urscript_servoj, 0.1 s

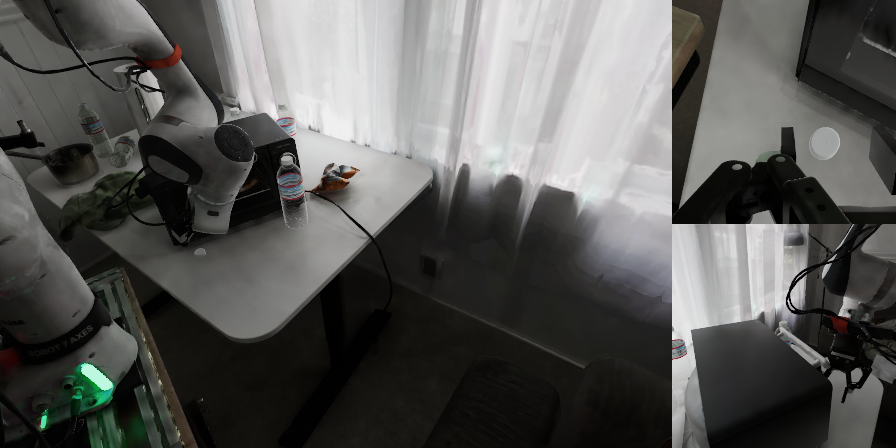R joints 5 0 13 -163 66 138 26, 254 194 88, -24 57 -78, 93 38 -1, 50. Camera 149 -575 627, 42 66 -62, 81 -58 -7
servoj([0.0814, -0.0014, 0.2208, -2.8437, 1.1476, 2.4071, 0.4583])
rq_move(110)

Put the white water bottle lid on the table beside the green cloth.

servoj([0.0909, 0.1169, 0.2326, -2.7902, 1.2234, 2.4582, 0.3742])
rq_move(108)
